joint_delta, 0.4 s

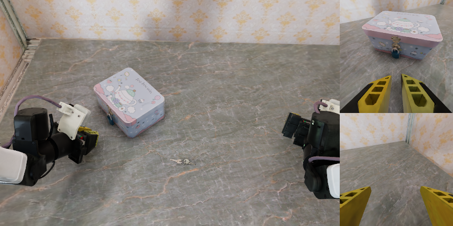R joints 4 90 22 42 22 11, 376 -342 74, 85 -32 -41, -35 -94 -1, 93. L joints 2 89 19 34 24 17, 339 232 40, 73 -42 -54, -50 -87 0, 17. Camera -98 -19 697, 62 6 -78, 7 -100 -2

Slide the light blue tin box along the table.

L458596600460625590486
